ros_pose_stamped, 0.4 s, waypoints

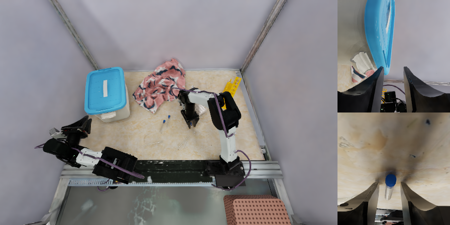R 265 -145 12, -17 -5 -98, 34 -94 -1, 30. L 216 423 215, 100 5 -7, 7 -1 100, 28. Camera -108 -23 859, 48 3 -87, 0 -100 -3
right_pose: {position: {x: 0.2652, y: -0.1446, z: 0.0118}, orientation: {x: 0.981, y: 0.174, z: -0.087, w: 0.012}}
right_gripper: {position: 0.0301}
left_pose: {position: {x: 0.2159, y: 0.4226, z: 0.2149}, orientation: {x: 0.508, y: 0.526, z: 0.495, w: 0.469}}
left_gripper: {position: 0.0279}

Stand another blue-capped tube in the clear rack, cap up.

right_pose: {position: {x: 0.2654, y: -0.1449, z: 0.0118}, orientation: {x: 0.981, y: 0.174, z: -0.087, w: 0.012}}
right_gripper: {position: 0.0000}
left_pose: {position: {x: 0.2159, y: 0.4225, z: 0.2150}, orientation: {x: 0.508, y: 0.526, z: 0.495, w: 0.469}}
left_gripper: {position: 0.0287}
